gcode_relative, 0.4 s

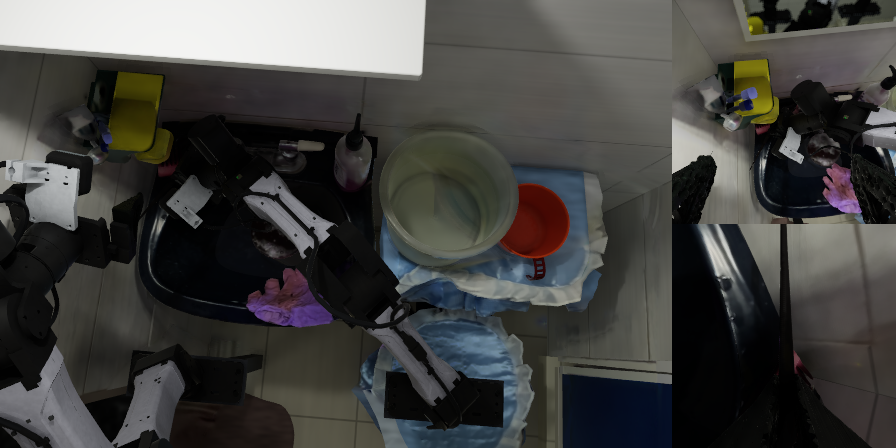R 363 290 149, 6 78 -62, 40 55 73, 12. L 238 271 492, 75 -11 -65, -14 -99 0, 94. Camera 87 -32 1139, 21 2 -98, 8 -100 0

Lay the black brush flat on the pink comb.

T1 G91 G1 X8.1 Y0.2 Z-4.9 A0.0 B-0.1 C-0.1 S0.0
